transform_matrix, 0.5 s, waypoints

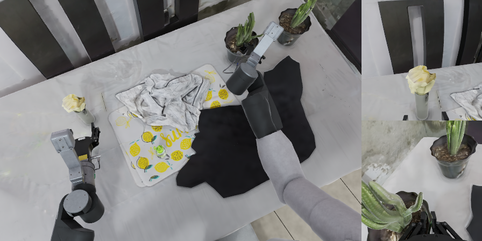R 616 -410 107, 56 -61 -56, -82 -52 -25, 8. L 560 227 143, 89 -13 -43, -15 -99 0, 61. Camera 194 68 973, 31 -14 -94, -42 -91 0
right matrix: 0.131 -0.818 0.560 0.616 -0.597 -0.516 -0.614 -0.410 0.791 -0.254 -0.556 0.107; gripper: 0.008
left matrix: 0.421 -0.148 0.895 0.560 -0.063 -0.989 -0.134 0.227 0.905 0.000 -0.426 0.143; gripper: 0.061

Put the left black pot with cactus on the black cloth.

right matrix: 0.129 -0.821 0.556 0.615 -0.595 -0.513 -0.619 -0.414 0.794 -0.250 -0.555 0.097; gripper: 0.000
left matrix: 0.421 -0.148 0.895 0.560 -0.062 -0.989 -0.134 0.227 0.905 0.001 -0.426 0.143; gripper: 0.062
